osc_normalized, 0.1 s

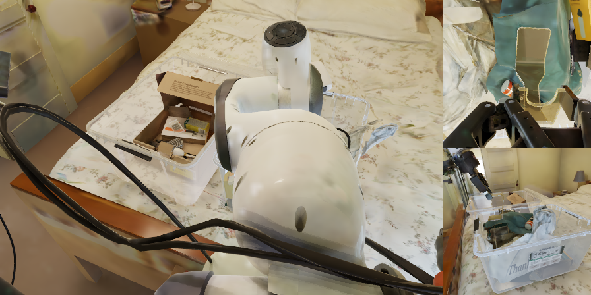R 404 104 319, 40 -5 -91, 13 99 1, 49. Camera -207 2 864, 62 30 -72, 43 -90 0

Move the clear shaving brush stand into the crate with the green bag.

[0.000, 0.000, 0.000, 0.000, 0.000, 0.000, 0.64]
